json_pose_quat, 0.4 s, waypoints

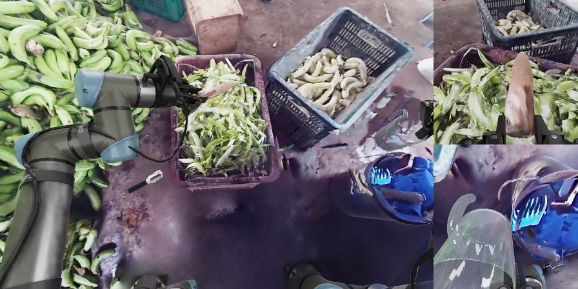R 454 -513 456, -41 15 -90, -34 -94 0, 6. L 639 68 385, 31 -74 -60, -92 -40 2, 33. Camera 292 53 925, 32 -5 -95, -6 -100 3
{"right": {"position": [0.454, -0.513, 0.456], "rotation": [0.037, -0.960, 0.166, 0.220], "gripper": 0.006}, "left": {"position": [0.639, 0.068, 0.385], "rotation": [0.252, 0.750, -0.487, 0.369], "gripper": 0.033}}

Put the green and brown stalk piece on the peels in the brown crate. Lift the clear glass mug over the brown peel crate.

{"right": {"rotation": [0.038, -0.960, 0.167, 0.220], "gripper": 0.000}, "left": {"position": [0.640, 0.068, 0.363], "rotation": [0.253, 0.750, -0.487, 0.369], "gripper": 0.000}}
